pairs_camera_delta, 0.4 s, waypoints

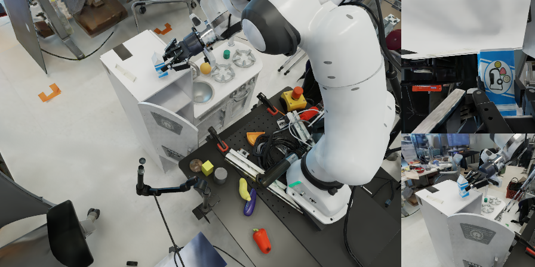R -140 -254 983, -84 50 21, 38 82 -43, 37. Camera 1281, 0 -46 -89

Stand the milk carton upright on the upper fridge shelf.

position x=+7 y=+3 z=-17 rotation rx=-1.0 ry=+0.1 rz=-0.7 grip=-36
